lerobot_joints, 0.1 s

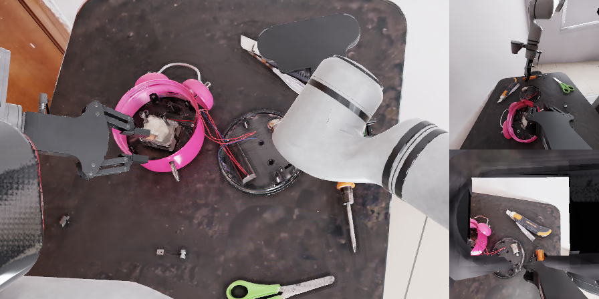R joints 29 108 -131 -82 -158 -66 226, 353 -146 28, 34 5 -94, 13 -99 0, 20. L joints -18 -109 88 57 98 77 -69, 311 86 104, 11 -79 -61, -98 1 -20, 25. Camera 1 -200 847, 37 22 -90, 8 -98 -20
{"right_j1.pos": 29.3, "right_j2.pos": 108.2, "right_j3.pos": -130.7, "right_j4.pos": -82.4, "right_j5.pos": -158.4, "right_j6.pos": -66.1, "right_j7.pos": 226.3, "right_grip.pos": 31, "left_j1.pos": -18.4, "left_j2.pos": -109.3, "left_j3.pos": 87.5, "left_j4.pos": 56.8, "left_j5.pos": 97.7, "left_j6.pos": 77.5, "left_j7.pos": -69.4, "left_grip.pos": 38}

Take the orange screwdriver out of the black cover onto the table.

{"right_j1.pos": 28.8, "right_j2.pos": 108.7, "right_j3.pos": -131.3, "right_j4.pos": -80.8, "right_j5.pos": -159.0, "right_j6.pos": -64.4, "right_j7.pos": 226.0, "right_grip.pos": 14, "left_j1.pos": -18.4, "left_j2.pos": -109.3, "left_j3.pos": 87.5, "left_j4.pos": 56.8, "left_j5.pos": 97.7, "left_j6.pos": 77.5, "left_j7.pos": -69.4, "left_grip.pos": 37}
